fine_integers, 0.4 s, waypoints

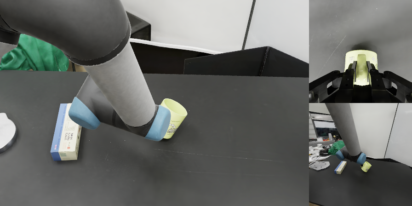R 593 -161 105, 21 -36 -91, 86 51 -1, 16. Camera -76 -201 821, 71 3 -70, 4 -100 0
59347,-16074,10506,13647,23959,-3029,1611

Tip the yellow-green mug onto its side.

59555,-16266,13106,15174,26504,-783,28
